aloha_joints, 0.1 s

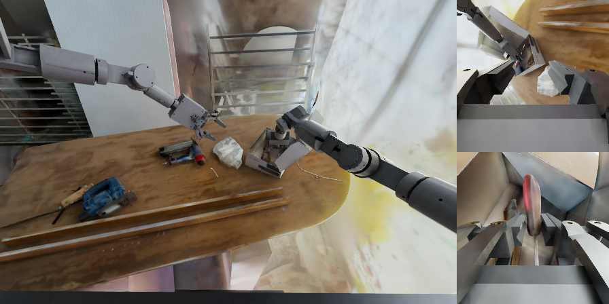R joints 162 -92 -52 -4 -55 46 34, 874 -260 77, 53 -18 -83, -14 -98 13, 23. L joints -27 68 -143 78 25 25 115, 723 46 306, 17 -67 -72, -40 62 -67, 55. Torso joints 76. Base. Camera 105 -1 826, 70 1 -72, 1 -100 0
[-0.472, 1.181, -2.494, 1.353, 0.441, 0.444, 2.013, 0.74, 2.819, -1.599, -0.908, -0.071, -0.954, 0.804, 0.598, 0.31, 0.076, 0.000, 0.000, 0.000]

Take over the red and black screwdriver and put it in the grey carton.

[-0.472, 1.181, -2.494, 1.353, 0.441, 0.444, 2.013, 0.76, 2.844, -1.574, -0.974, 0.015, -0.931, 0.768, 0.649, 0.01, 0.076, 0.000, 0.000, 0.000]
